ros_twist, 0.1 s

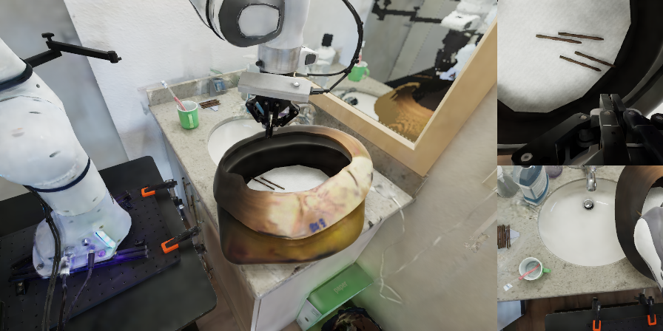R 454 -93 191, -1 -1 -100, -69 72 0, 5. Camera 128 -498 565, 40 60 -69, 85 -52 3

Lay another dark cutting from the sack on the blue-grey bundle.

twist: {linear: {x: 0.011, y: 0.123, z: -0.014}, angular: {x: -0.01, y: 0.01, z: -0.23}}
gripper: {position: 0.000}
